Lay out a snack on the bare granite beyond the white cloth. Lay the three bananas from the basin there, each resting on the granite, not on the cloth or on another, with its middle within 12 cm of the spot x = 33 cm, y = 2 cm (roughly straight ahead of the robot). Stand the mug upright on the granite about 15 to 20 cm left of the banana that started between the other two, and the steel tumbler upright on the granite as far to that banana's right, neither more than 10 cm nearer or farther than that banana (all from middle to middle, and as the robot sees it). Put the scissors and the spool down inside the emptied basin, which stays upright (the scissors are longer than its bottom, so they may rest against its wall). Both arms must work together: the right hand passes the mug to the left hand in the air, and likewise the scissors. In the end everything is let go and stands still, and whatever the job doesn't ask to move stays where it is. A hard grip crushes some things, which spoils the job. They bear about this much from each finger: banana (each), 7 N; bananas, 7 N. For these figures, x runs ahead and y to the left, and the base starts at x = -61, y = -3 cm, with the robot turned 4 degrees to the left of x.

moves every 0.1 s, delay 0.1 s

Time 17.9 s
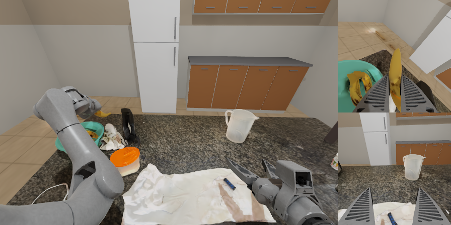C533 R569612334500539592600503499119e546565173 L393608418474558577574460555030e444595290 E500533

L552484525509519505500
L559489520508520505500
L561494515506520505500e472503484
L563499509504518505500
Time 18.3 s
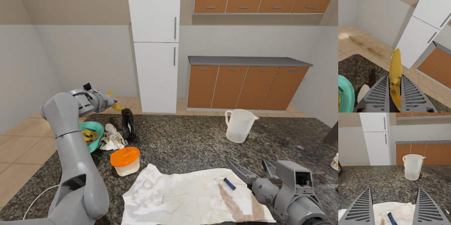C533 R569612334500539592600503499119e546565173 L418600428495547588588461526030e435598284 E500533

L561503506503517505500
L564505502503517505500
L564507499502516505500e483498495
L564511494500514505500
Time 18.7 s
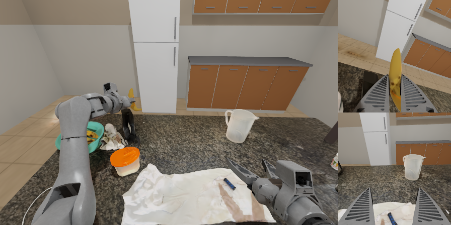C533 R569612334500539592600503499119e546565173 L445600430515543589594467500030e428598282 E500533

L561514492500513506500
L563515490499512506500
L561516488498511506500
L561518486497511505500e502496508
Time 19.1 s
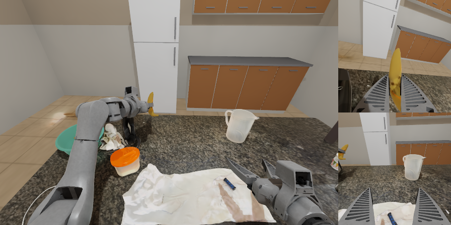C533 R569612334500539592600503499119e546565173 L472606426528545585595474483030e427597282 E500533

L560520484497510506500e504496510
L557523483496509506500
L558522482495508506500
L558526479493507507500
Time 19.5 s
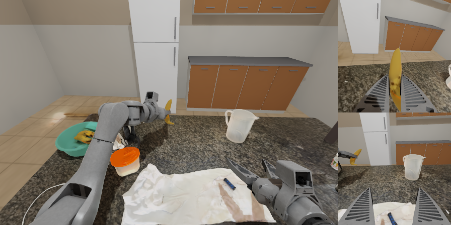C533 R569612334500539592600503499119e546565173 L497614419535552578594481470030e431596286 E500533

L559527478493506507500
L558530477492506507500
L557532476491505507500e531490517
L553535476489504508500e534486519
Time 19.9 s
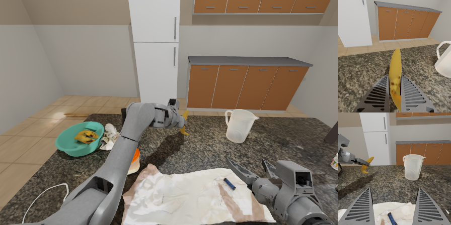C533 R569612334500539592600503499119e546565173 L520626410535564568592488464030e443594291 E500533

L551537476488503509500
L547540477486502509500
L541542478485502510500
L526534486487501509500e527465527
